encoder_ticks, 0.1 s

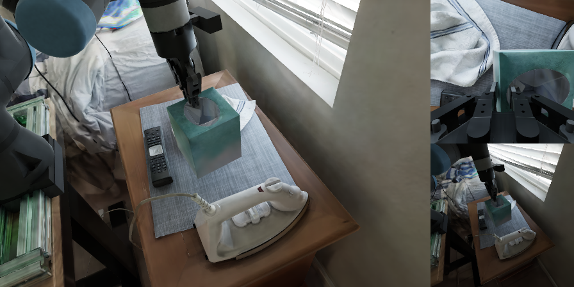R joints -200 -88 141 -146 -98 -26, 382 -35 190, 2 -15 -99, 9 -98 15, 16. Camera 289 -492 554, 18 65 -74, 91 -39 -12
-233,1041,3647,383,936,1754,16

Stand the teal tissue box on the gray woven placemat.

-263,1038,3655,382,937,1745,16
